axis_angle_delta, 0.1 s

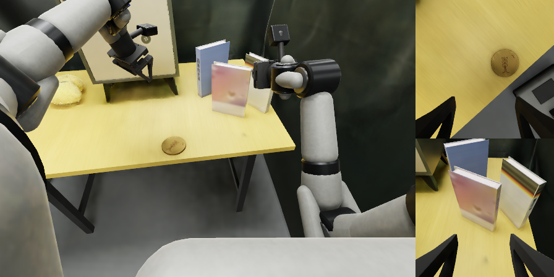R 618 -100 320, 89 16 -42, 17 -98 1, 52. L 639 261 303, 28 -18 -94, -59 -81 -2, 60. Base. Camera 63 60 614, 70 0 -72, 0 -100 0

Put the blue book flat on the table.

right position: 0.0 0.0 0.0; rotation: -0.59 0.74 -0.32 0.2; gripper: 5.3
left position: 0.0 0.0 0.0; rotation: -0.57 0.75 -0.34 0.1; gripper: 6.1
base: 1.0 0.2 -0.6
